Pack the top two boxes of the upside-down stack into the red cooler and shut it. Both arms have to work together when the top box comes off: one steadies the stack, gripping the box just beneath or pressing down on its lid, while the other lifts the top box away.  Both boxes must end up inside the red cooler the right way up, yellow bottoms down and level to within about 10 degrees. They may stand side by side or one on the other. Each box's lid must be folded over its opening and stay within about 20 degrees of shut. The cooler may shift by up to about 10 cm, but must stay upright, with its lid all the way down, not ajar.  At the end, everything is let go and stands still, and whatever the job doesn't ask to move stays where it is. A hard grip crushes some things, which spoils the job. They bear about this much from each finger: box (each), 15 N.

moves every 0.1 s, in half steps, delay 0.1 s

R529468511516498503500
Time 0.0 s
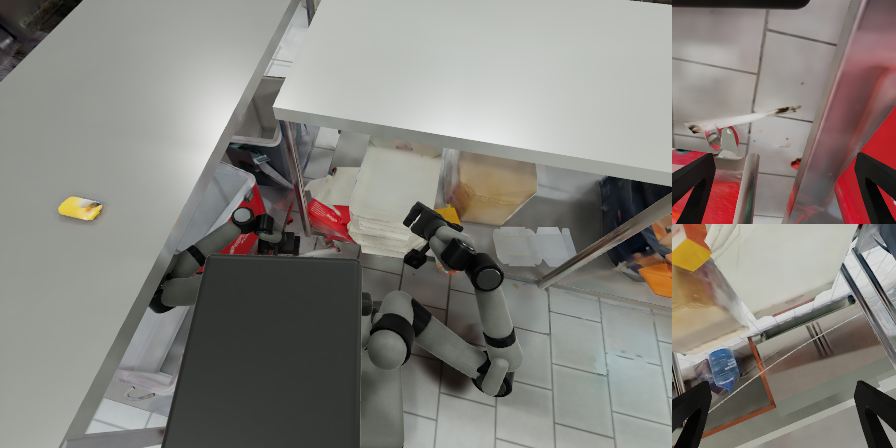C562 R559701360502565576414463535089e591726266 L449778368496600499400496504089e388712313

R555440519530494507500
R581426522537494512500
R587432520535494514500e499528524
R579460522527496517500e499526524
R569478525521498517500
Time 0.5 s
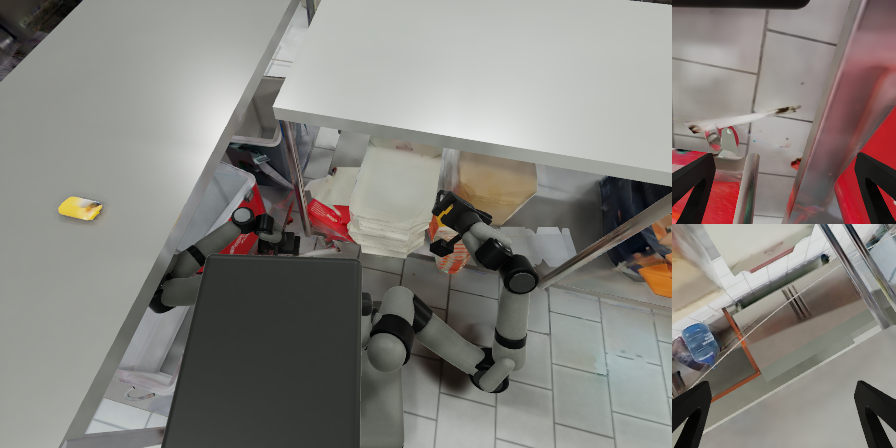C562 R575688365494545589417448521089e591730269 L449778368496600499400496504089e388712313

R563492525515498517500
R537498516506498510500
R531508521503500512500
R536522532501500518500
R550532542501504526500
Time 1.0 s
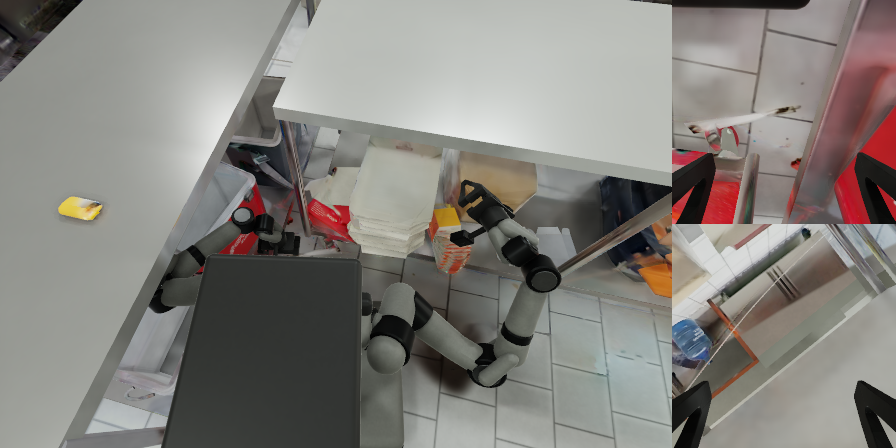C562 R588687371489535593425436516089e591733272 L449778368496600499400496504089e388712313

R546532542499506528500
R538534546497506528500
R532534544497506524500
R528534545497506524500
R528534549495508526500
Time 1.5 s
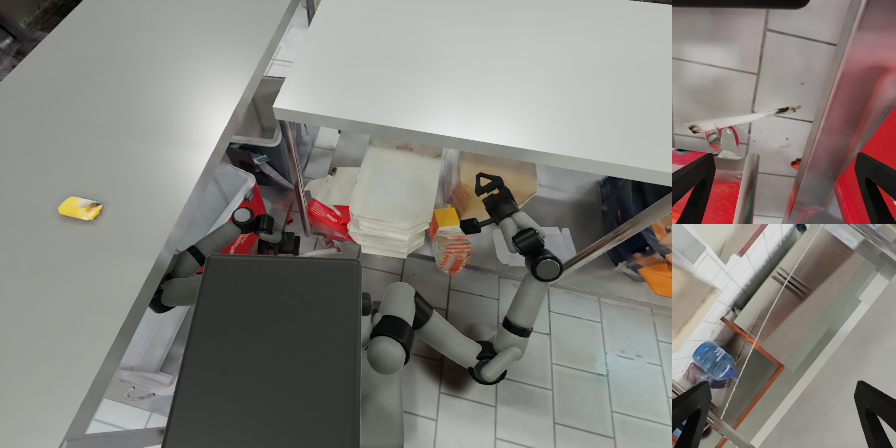C562 R600697381486534593443420520089e591735273 L449778368496600499400496504089e388712313

R522532543495508522500
R516530543495508522500
R516538549493510526500
R512534541493508520500
R512534537493508520500
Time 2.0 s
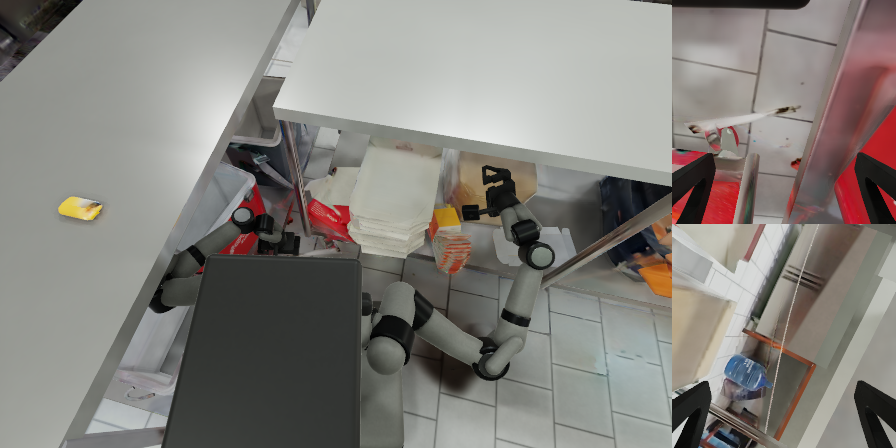C562 R606707393487535593465411529089e593734276 L449778368496600499400496504089e388712313

R516538543491512526500
R508536534491508520500
R506534532491508520500
R510540540491514526500
R503536530491508518500
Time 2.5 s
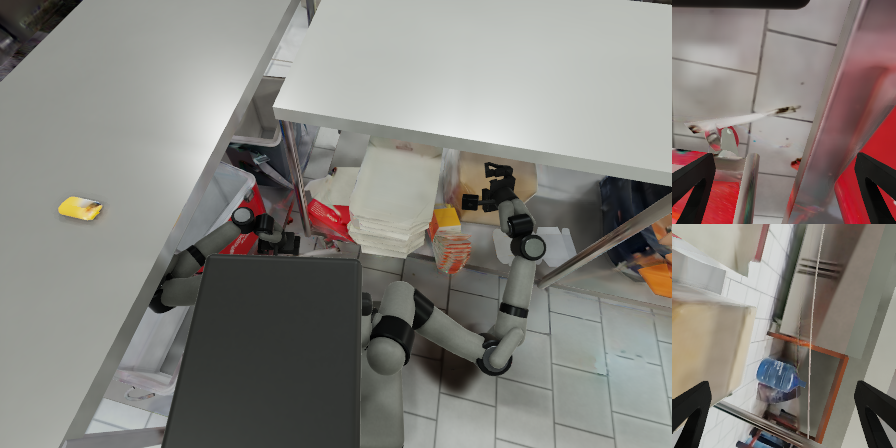C562 R610715401489539592486408537089e594733278 L449778368496600499400496504089e388712313

R501532524491508518500
R504536532491514526500
R504556538486518533500
R504556534485518531500
R502546532487518529500
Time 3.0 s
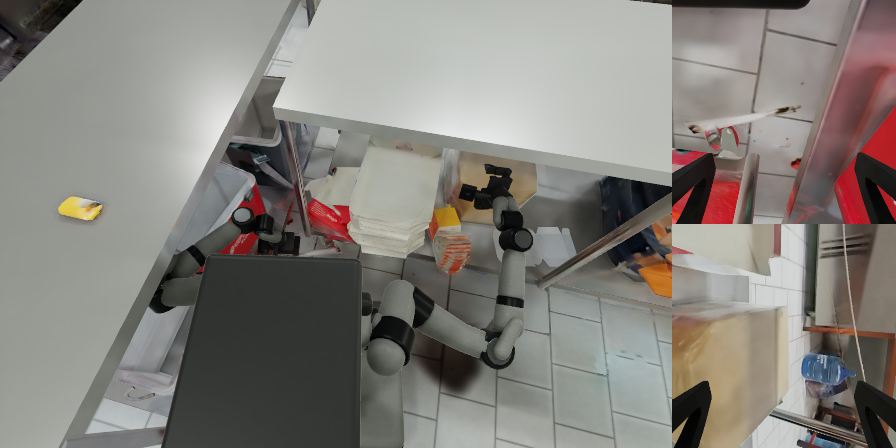C562 R613728409492545589514412546089e596731282 L449778368496600499400496504089e388712313

R499542530487518529500
R497544524485518529500
R497544520485518529500
R499540516485520527500
R499540512485520527500
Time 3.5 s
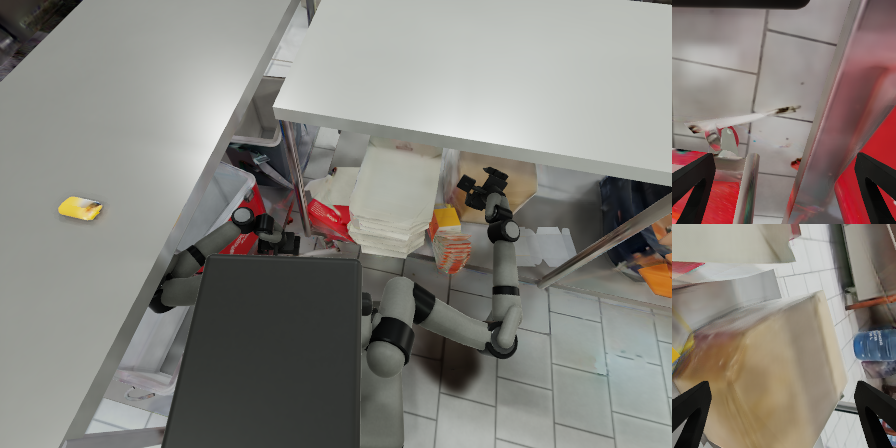C562 R614742415494555584545427551089e598729287 L449778368496600499400496504089e388712313

R496538508485522527500
R496538506485522527500
R496538500483520525500
R496536498483522525500
R498536496483524525500
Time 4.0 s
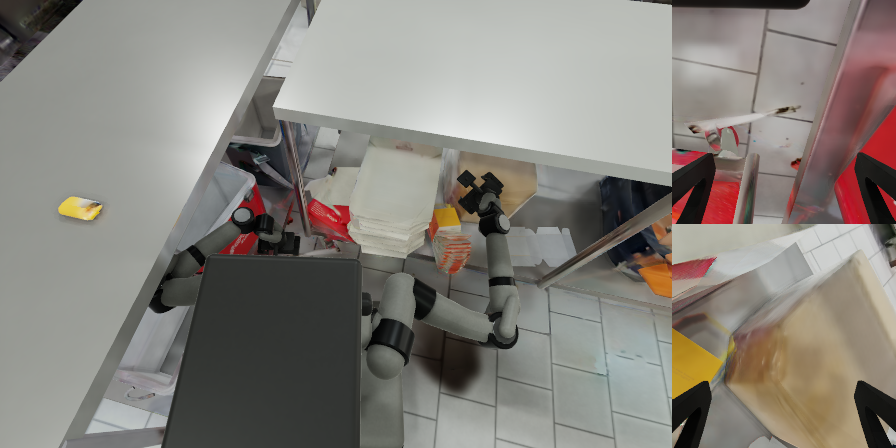C562 R614753415496565575569447549089e598727291 L449778368496600499400496504089e388712313

R498538494485524527500
R500538490485524527500
R497538488483524527500e499496520
R493540488481522525500e497496522
R495540488481524525500
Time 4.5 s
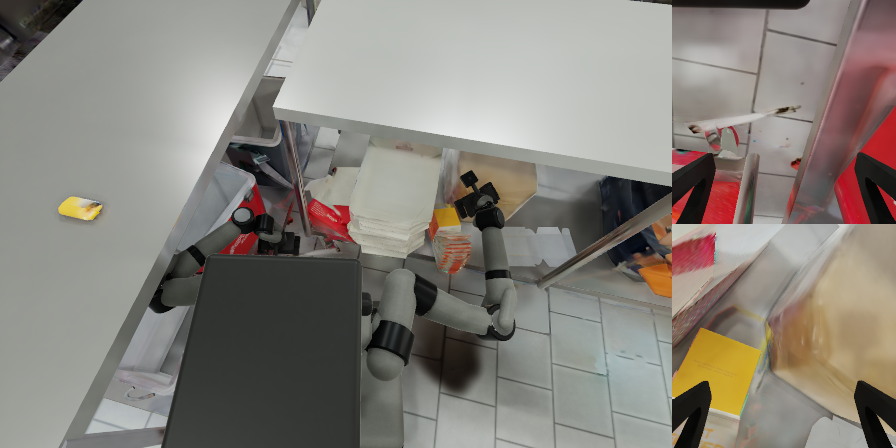C562 R614764412495576565588472538089e598727296 L449778368496600499400496504089e388712313

R492544490483524525500
R484550491481522525500
R478548493481520525500
R480536497485518521500
R484522501489514515500
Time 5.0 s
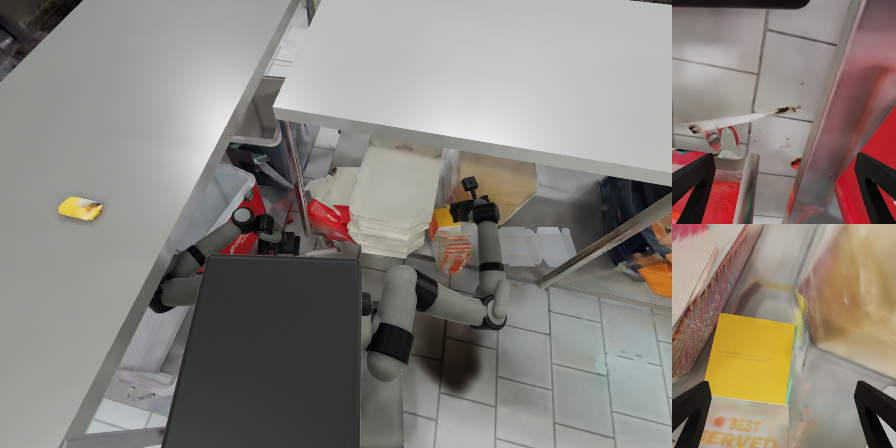C562 R612777409491584553597497522089e595729303 L449778368496600499400496504089e388712313

R482520501491510512500
R482516501490508510500
R484514501492506508500
R486512501494504506500
R488512501494506506500
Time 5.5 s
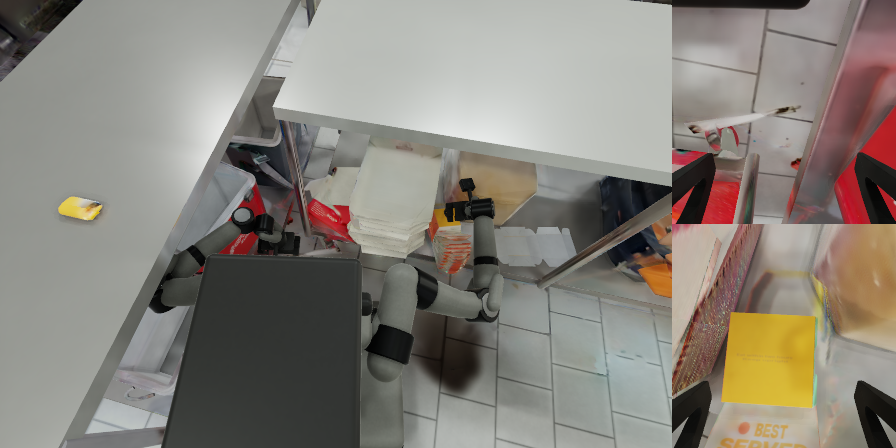C562 R608781409488588547599507514089e593731308 L449778368496600499400496504089e388712313

R488514499492506506500
R486512499494504506500
R490508500496502504500
R496504498
hold
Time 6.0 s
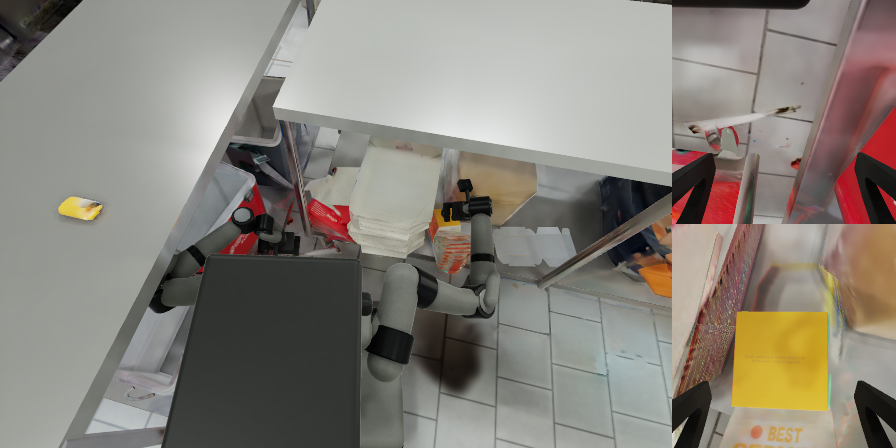C562 R606784409486589543599511510089e591731311 L449778368496600499400496504089e388712313

hold
hold
L506500502e502504502
L522504503500496494500e504512506
L548506506501494488500e511524511
L573508510503492484500e519536519
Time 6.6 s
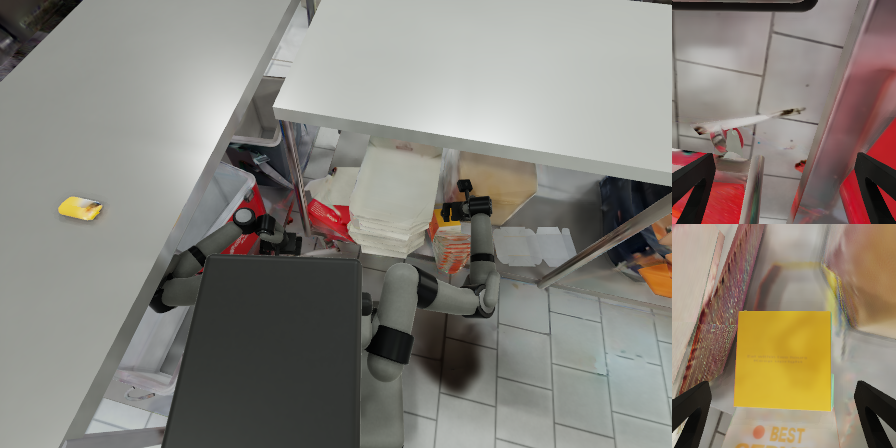C562 R606784409485589543599512510089e591731311 L452779367498600498400498503089e389713314

L603504511503492480500e527546529
L627498512503492476500e538552538
L649488509503494474500e548554546
L666478500505496472500e559552553
L680468487505500472500e569546559
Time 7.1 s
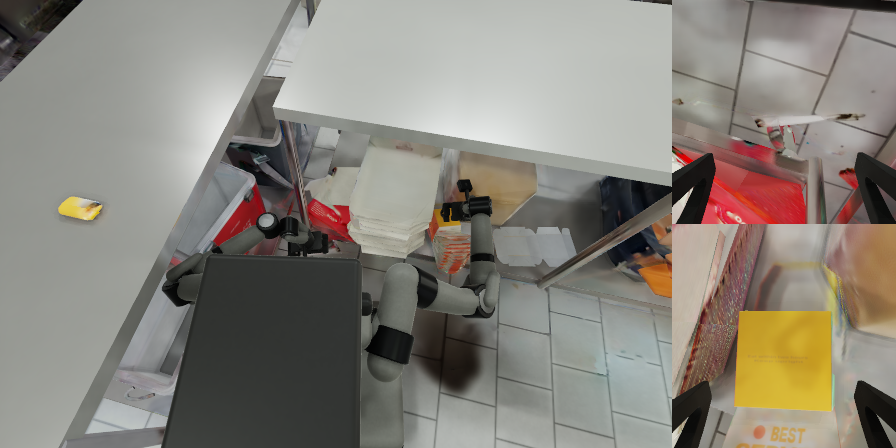C562 R606784409485589543599512510089e591731311 L481780368516599499401516496089e397724322

L687456471507506474500e579538564
L686448455509508476500e587530566
L683438435511512475500e593520566
L668438420511516477500e597510561
L652438408513518479500e599500557
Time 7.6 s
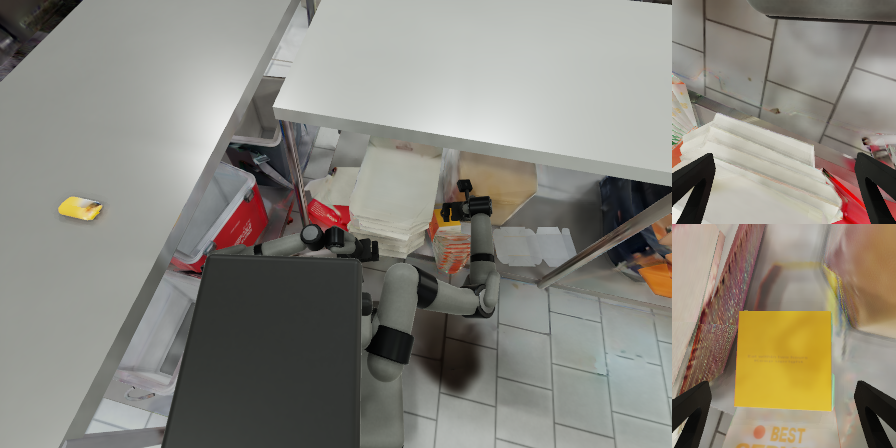C562 R606784409485589543599512510089e591731311 L524770355536593501407536502089e417732336

L631442399515518481500e597490551
L609450397515518485500e592484544
L585458402515518487500e584480534
L566466411515516487500e571480527
L548474424513514489500e559480519
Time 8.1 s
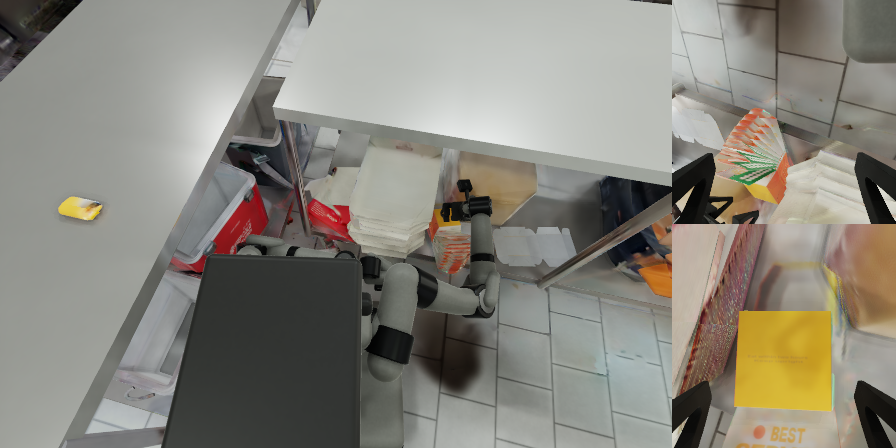C562 R606784409485589543599512510089e591731311 L551759330548588505413546520089e438731347

L531484444510510494500e545484514
L519490469506506496500e526490509
L510498490e512494503
L504502500
hold
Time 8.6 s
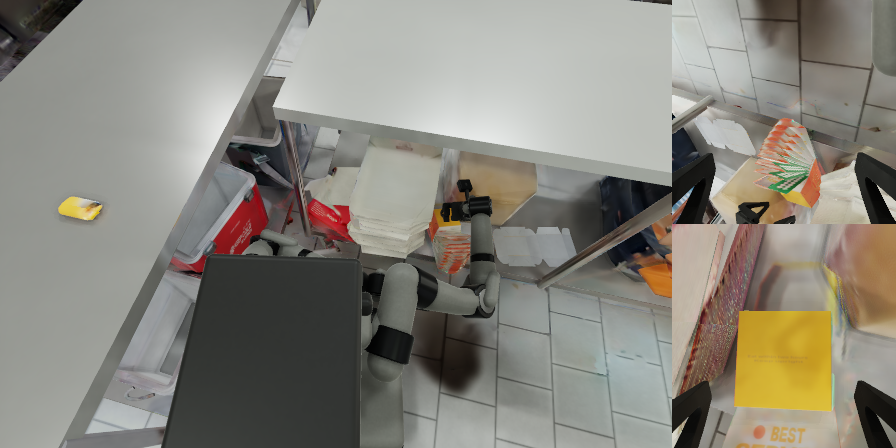C562 R606784409485589543599512510089e591731311 L557756319552585506417548528089e446728349

hold
hold
L504504504e504498502
L515510511502498498500e510500502
L529518521502496496500e518504501
L546524530502494494500e528508499
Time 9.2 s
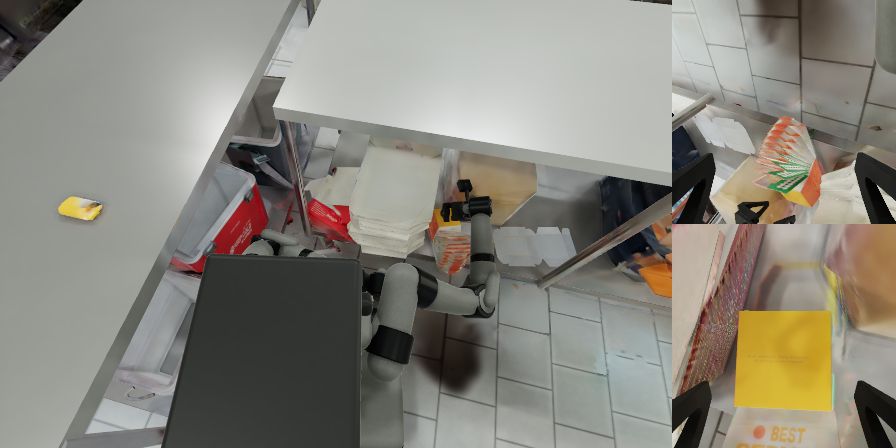C562 R606784409485589543599512510089e591731311 L559758321552585507417549528089e448728349

L556530539504492492500e536510498
L566532547504490490500e542512496
L575534554503488488500e548512496
L579536560503486486500e552512493
L581532568505486484500e556510491
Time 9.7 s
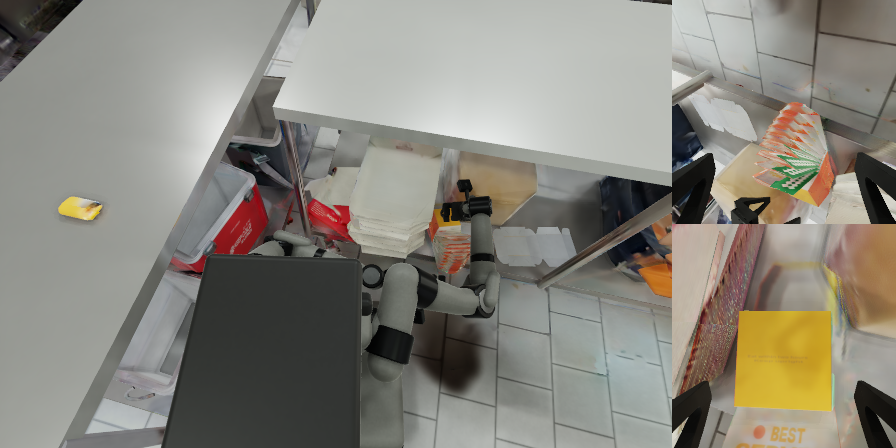C562 R606784409485589543599512510089e591731311 L574768333557581515419553523089e457730349

L580528570507486484500e558508491
L578524574507486484500e560506489
L576518576509486484500e559502487
L570514575509486484500e557500487
L562508571509488486500e553496485
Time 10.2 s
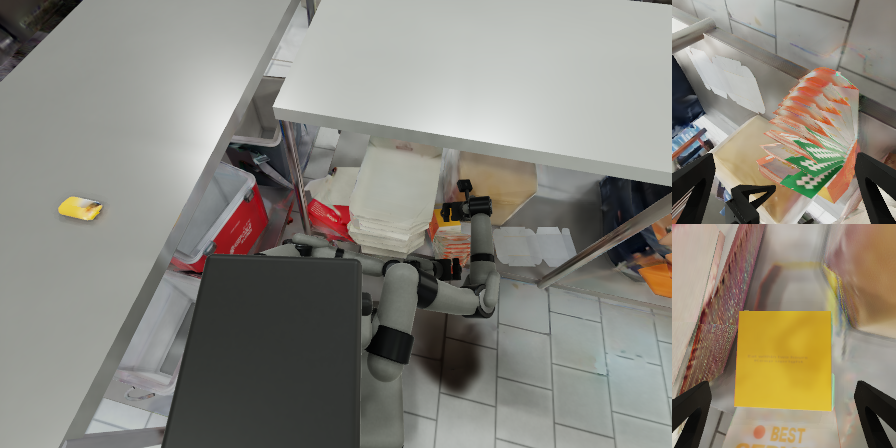C562 R606784409485589543599512510089e591731311 L592776352564572528423562518089e470731347

L553502567509490486500e549494486
L545498562507490486500e545494486
L537498554507490488500e539492486
L530496547506490490500e535492488
L524494537506494492500e528494491
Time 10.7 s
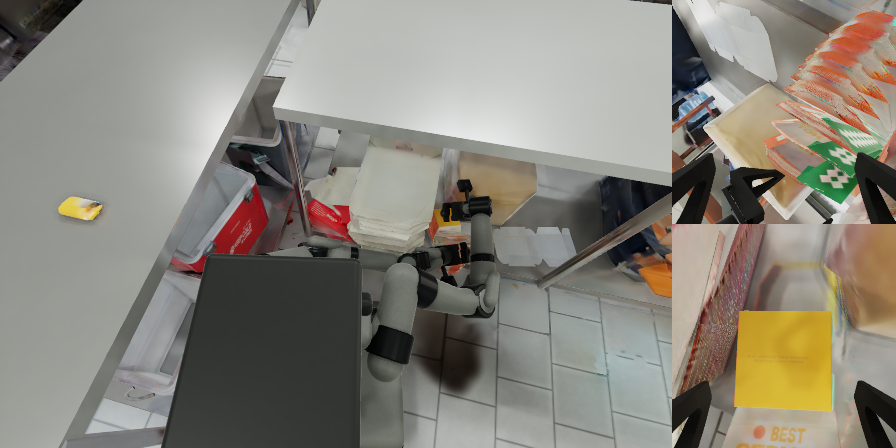C562 R606784409485589543599512510089e591731311 L602779368568562539428568516089e481729344

L517494525504496494500e520496493
L509496516e512496495
L504498506e506498498
L504498502
hold
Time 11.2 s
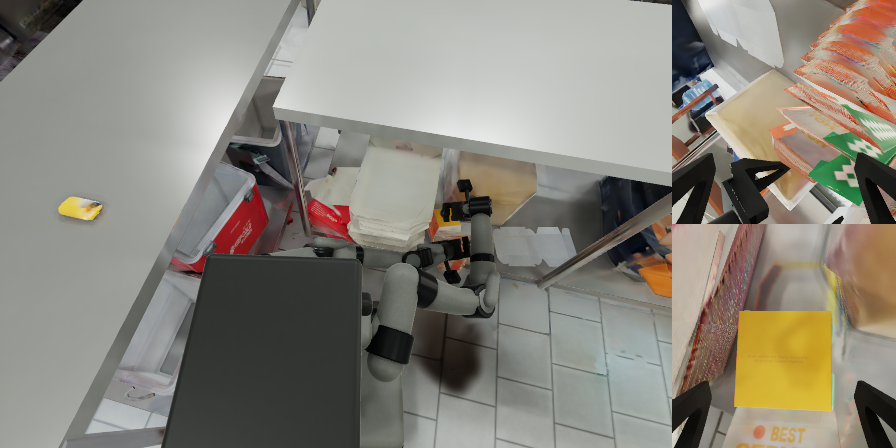C562 R606784409485589543599512510089e591731311 L605778373569559543430569517089e485728343

hold
hold
hold
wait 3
R498512504500500496500 L500500500500500498495
R494524508500500492500 L500500500500500498495
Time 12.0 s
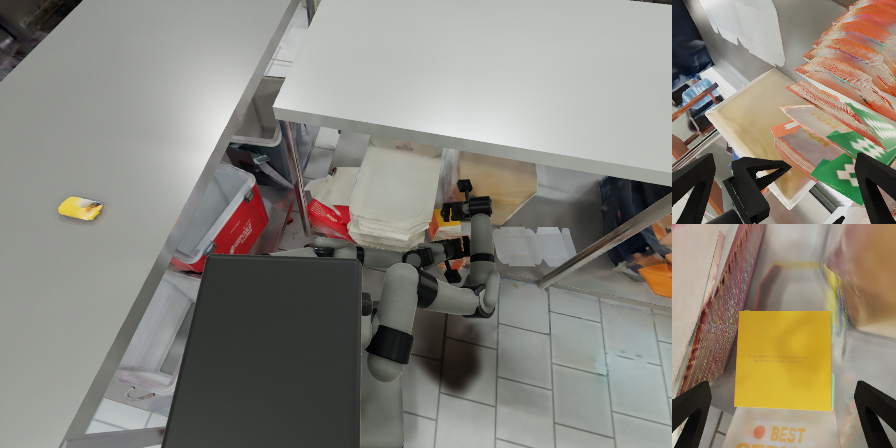C562 R606784409486589543599511510089e591732311 L605778373569558543431570516088e485728343

R492522506500500494500 L498502500500500500494
R492522508502500494500 L498500500500500500494
R498520510504500492500 L498500500500500500494
R496520510504500492500 L500500500500500500494
R492522504 L498504508500500500494
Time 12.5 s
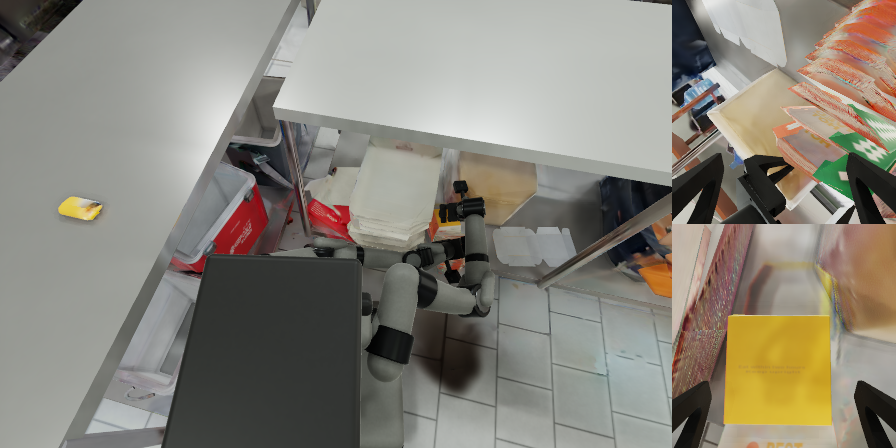C562 R605788410492590544599504509089e589734312 L605778373569558543431570516077e485728342

R494518504500500496500 L499504514500500500494
R498512506 L497508518500500500494e498512496
R498510506502500496500 L497508516500500500494e496514496
R498506508 L497508512500500498494
R498506506 L494512510498500500494
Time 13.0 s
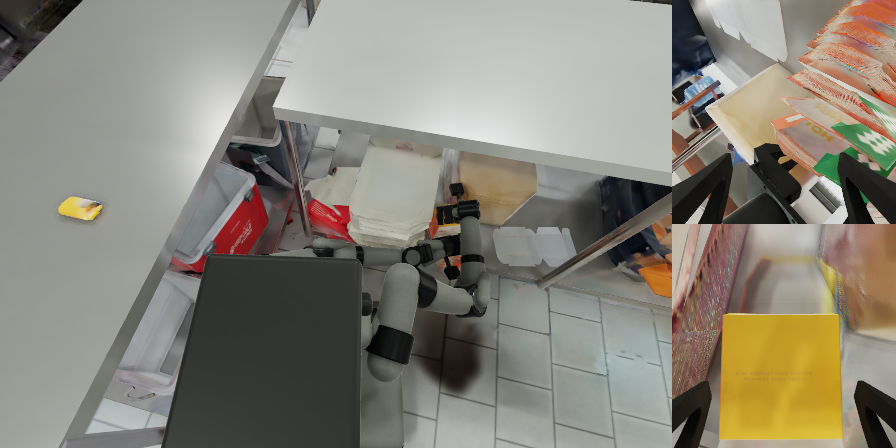C562 R605792411495590543600502509089e588736312 L605778376570557543432571516066e485729342

R496508506502500496500 L495510512500500500494
R498508504 L496508510500500500494
R496506504 L498508506500500500494
R498504502 L500508504500500500494
L500510502502502500494
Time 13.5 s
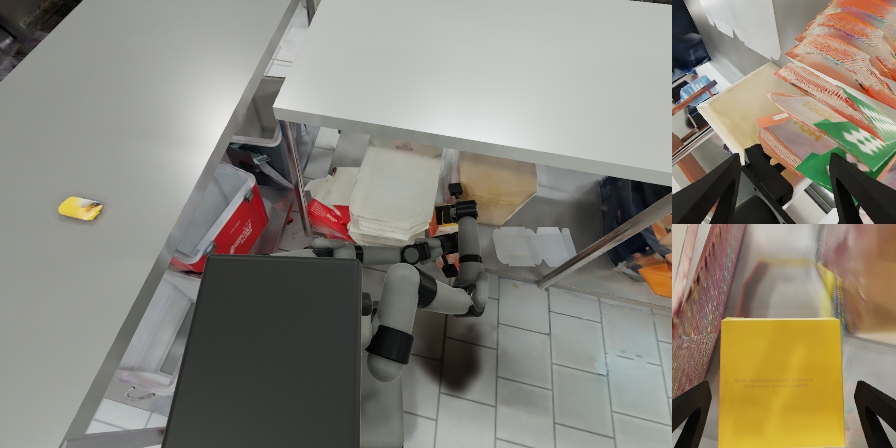C562 R604793411497590544600500508089e587737313 L604780379569558543431571514055e485730342

L502508502502502500494
L502508502502500500494
Re504492500 L502508502500500500494e502514494
Re506492500 L502506502500502498494e500514494
L500508500500502500494
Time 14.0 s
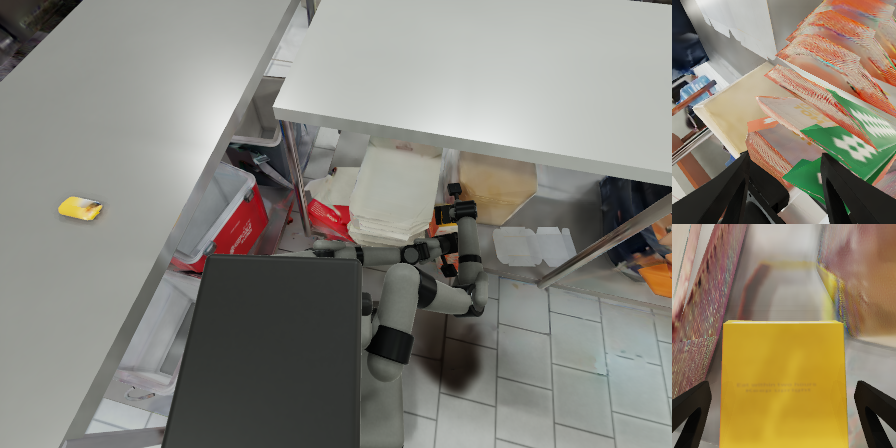C562 R603794412496590544600500509089e587737313 L604782380570558543432571515044e486731341

R508494500 L500510500500500500494
R504494502 L500512504502500500494
L502508502502500500494
L502500500500500500494
L504496496500502500494
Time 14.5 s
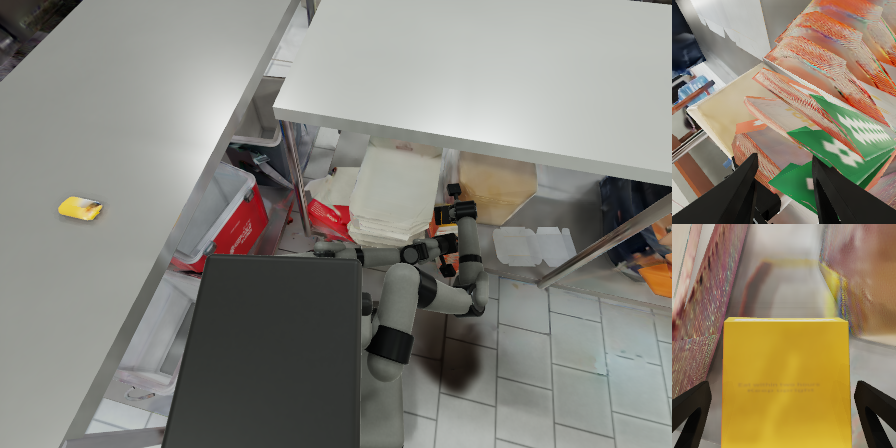C562 R603794412496590544600500509089e587737313 L604785381569558543431571515033e486732340

L502498498500502500494
L500500500500500500494
L500498500500500500494
L500498500500500500494
L502498500502500500494
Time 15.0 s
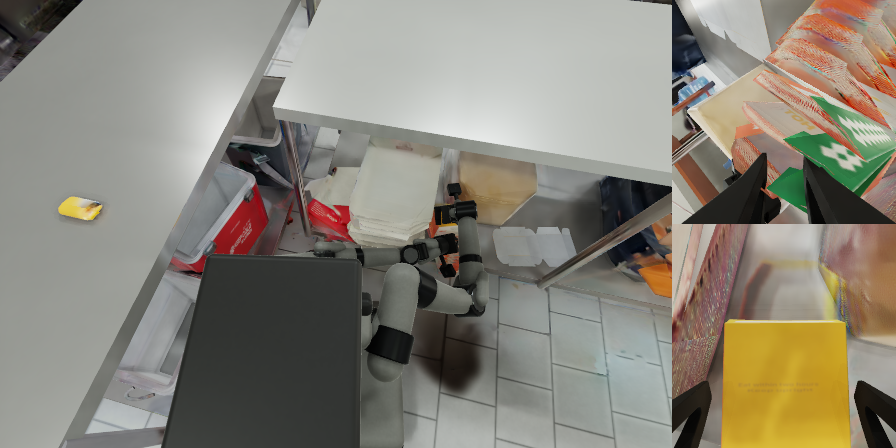C562 R603794412496590544600500509089e587736313 L604785381569558543431571515022e487732340

L502498498500500500494
L500500498500500500494
L500500500500500500494
L500500498500500500495
L500500500500500500495
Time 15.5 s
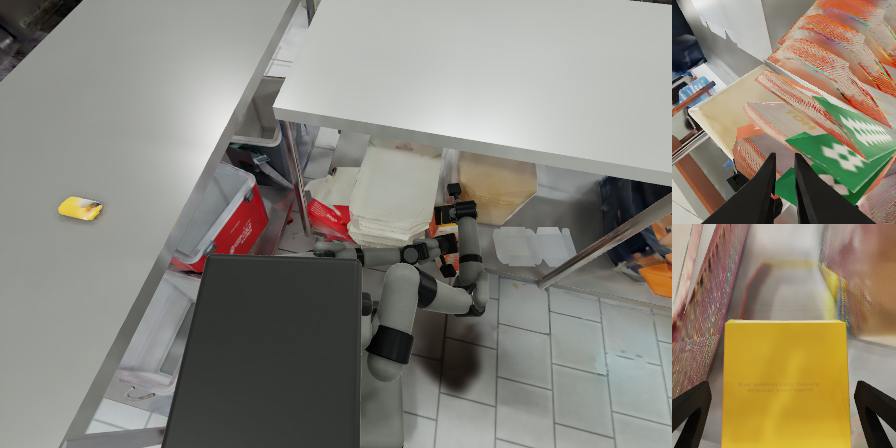C562 R603794412496590544600500509089e587736313 L604785380569558543431571515010e487732340

L500500498500500500495
L500500500500500500495
hold
hold
hold
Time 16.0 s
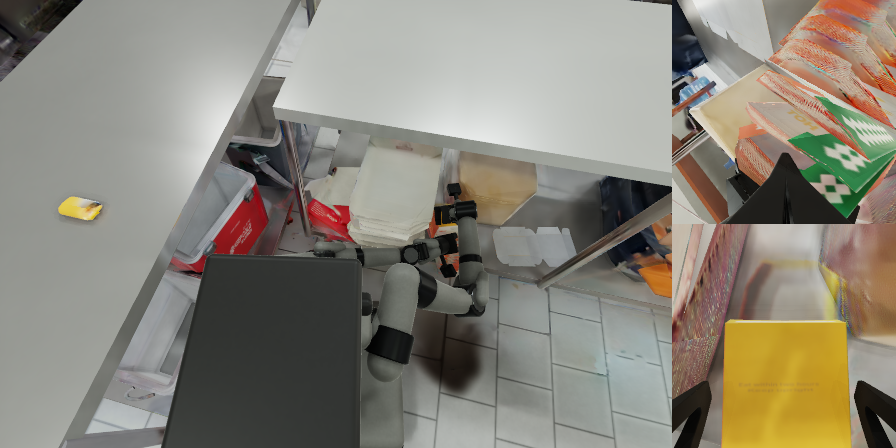C562 R603794412496590544600500509089e587736313 L604784380570558543432571515000e487732340

R502502500
R504506500 L500502500500500500507
R504510500
R502512500
R498508500
R498504502
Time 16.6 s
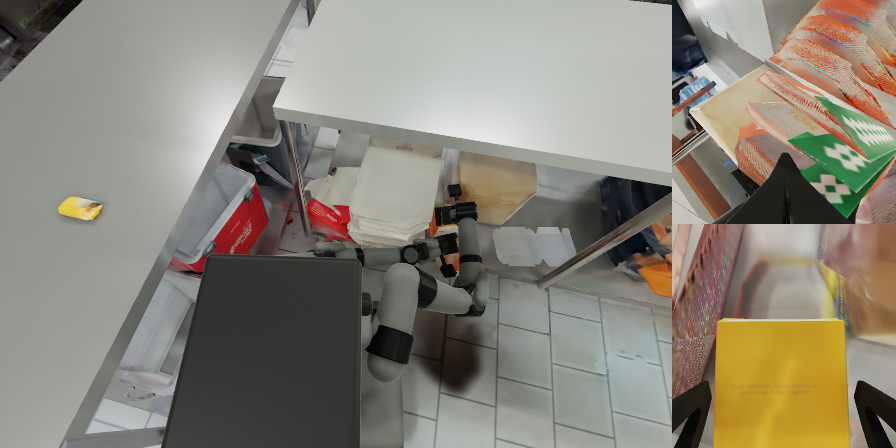C562 R604795412496590544600500508089e587736313 L604784380570558543432571515000e487732340

hold
hold
hold
hold
hold
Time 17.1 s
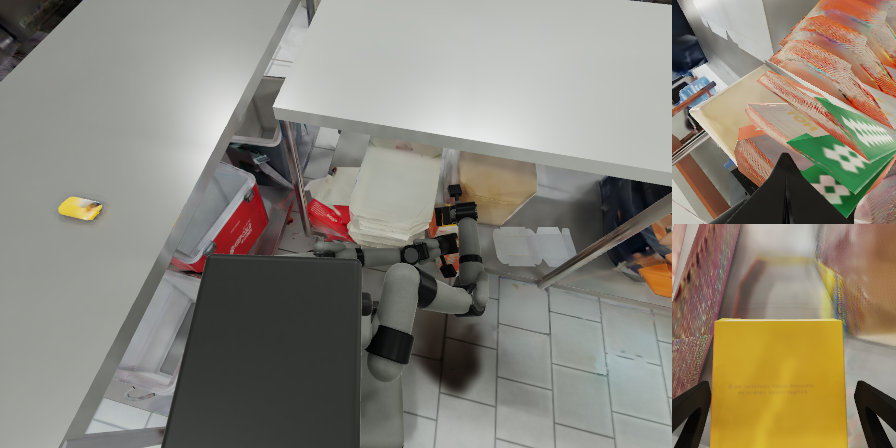C562 R605795412497590544600499508089e587736313 L604784380570558543432571515000e487732340

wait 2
R496506500
R494510500
R494510500
R496508500
R498506500
R498506498498500500495
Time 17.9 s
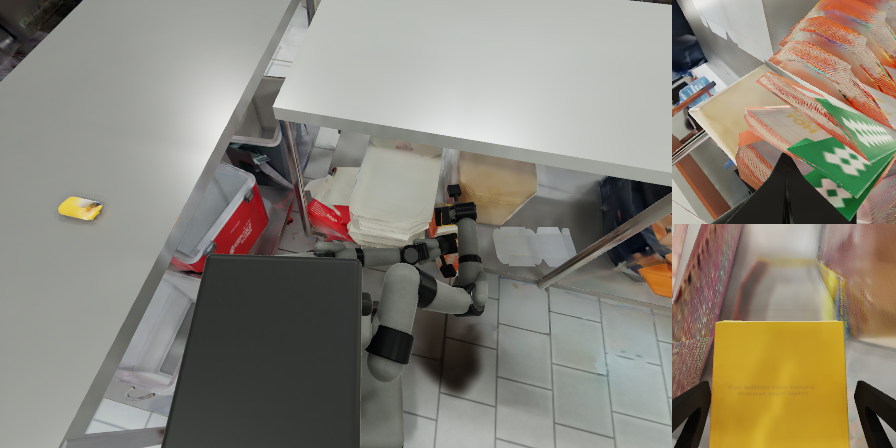C562 R604796412497590544600499509089e587737313 L604785380570558543431571515000e487732340

R498504498498500500495
R500504498500500500494
R500504498500500500495
hold
hold
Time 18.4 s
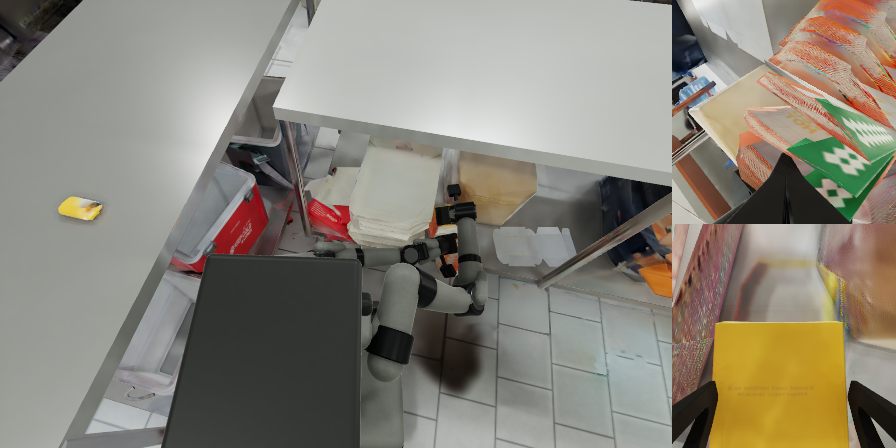C562 R604796413497590544600499509081e587737313 L604785380570558543431571515000e487732340

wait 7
R500494498
R500488498
R502486498500500500511
R502484500500500500511
R500488502500500500507
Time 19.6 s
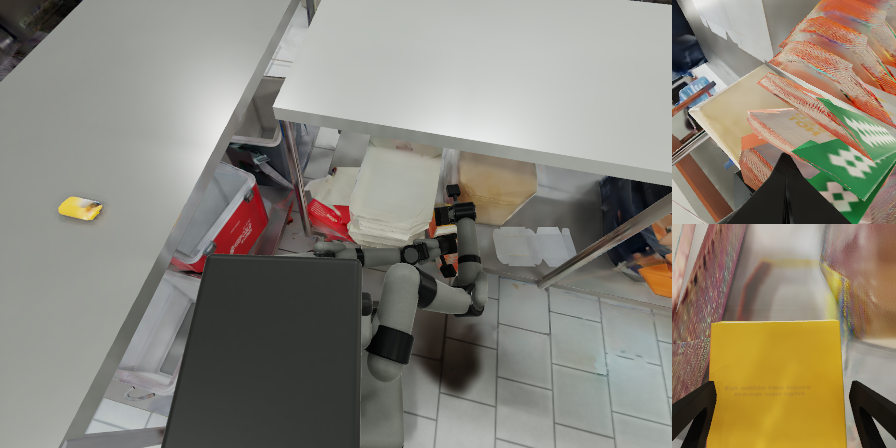C562 R603796412496590544600499509086e587737313 L604785380570558543431571515000e487732340

R502488502
R502488502
R502488502
R504490502
R504490504
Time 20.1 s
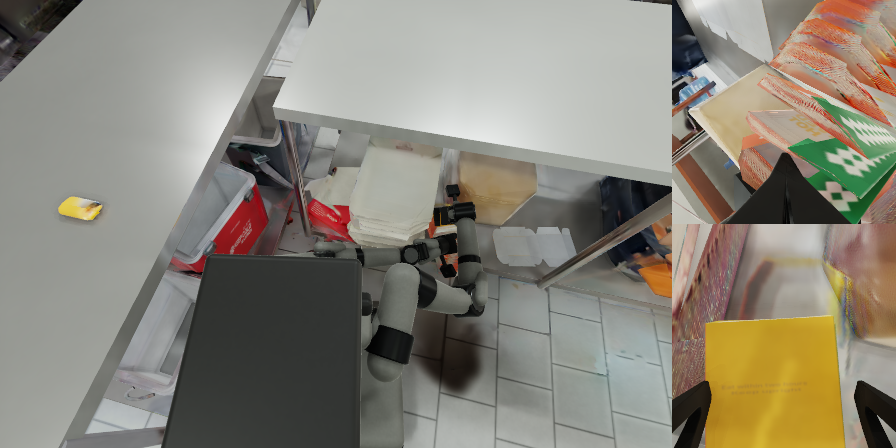C562 R603796412496590544600500510089e587737313 L604785380570558543431571515000e487732340

R504490504
R502494502
R502494502
R500496502
R500496502
